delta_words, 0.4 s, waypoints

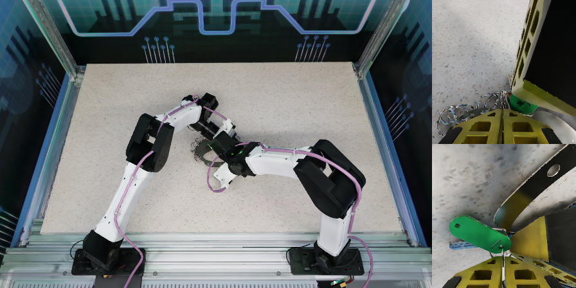R 72 912 489, 8 81 58, -77 -32 55, 3. L 61 932 516, 78 42 -46, -52 2 -85, 2. Camera 953, -1 86 50, 100 1 0

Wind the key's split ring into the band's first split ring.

R right 12 down 4 near 6 tipaway 4 cw 3 tipright 6 close 3 L left 7 down 2 tipnear 1 tipleft 1 close 2
